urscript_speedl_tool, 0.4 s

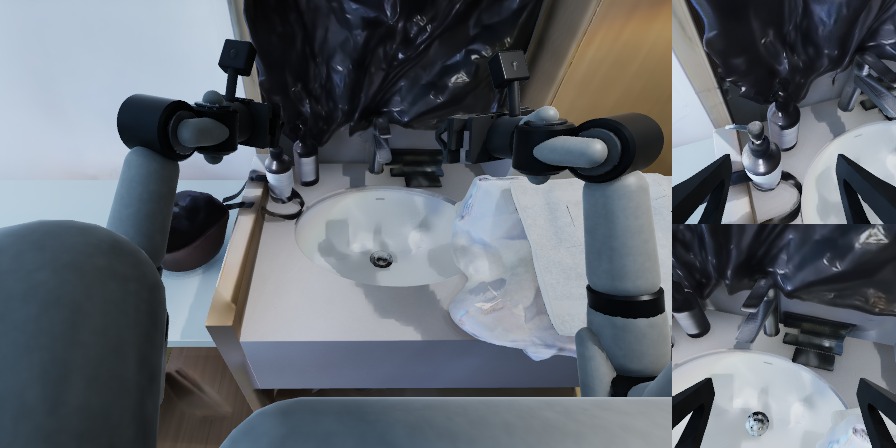R 216 284 497, -25 42 87, 96 1 27, 90. L -123 284 537, 28 42 86, 95 0 -31, 66. Base. Camera 538, 0 71 70, 100 0 0

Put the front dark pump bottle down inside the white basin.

speedl(in_tool([0.000, 0.000, 0.000, 0.00, 0.00, 0.00]), a=5) # right
rq_move(2) # right
speedl(in_tool([-0.099, -0.044, 0.075, 0.06, -0.04, -0.04]), a=5) # left
rq_move(64) # left
set_base([0.000, 0.000, 0.000])
